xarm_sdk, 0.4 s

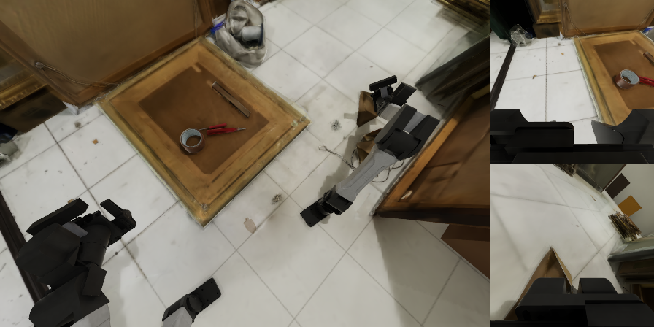R 236 -868 52, 52 -70 -49, -43 -71 56, 0. L 334 315 236, 75 1 -66, 1 -100 -1, 74. Camera 120 14 780, 28 -19 -94, -55 -84 1
right.set_servo_cartesian([236.1, -868.3, 51.5, 131.4, -42.1, 6.0])
right.set_gripper_position(4)
left.set_servo_cartesian([333.7, 315.1, 236.2, -179.5, -48.9, 0.0])
left.set_gripper_position(850)

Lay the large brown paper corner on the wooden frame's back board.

right.set_servo_cartesian([238.0, -867.2, 49.0, 131.8, -42.0, 6.4])
right.set_gripper_position(0)
left.set_servo_cartesian([333.7, 315.0, 236.1, -179.6, -48.8, 0.0])
